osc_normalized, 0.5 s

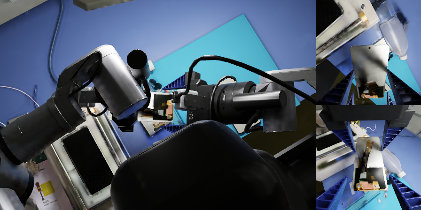R 249 -99 160, 43 70 -57, 85 -53 0, 91. L 293 -31 162, 0 -1 -100, 85 -53 1, 71. Camera 122 -6 1163, 14 -8 -99, -49 -87 0

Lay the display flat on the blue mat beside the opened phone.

[0.027, 0.042, -0.042, -0.003, 0.005, -0.002, -0.56, 0.000, 0.000, 0.000, 0.000, 0.000, 0.000, -0.16]
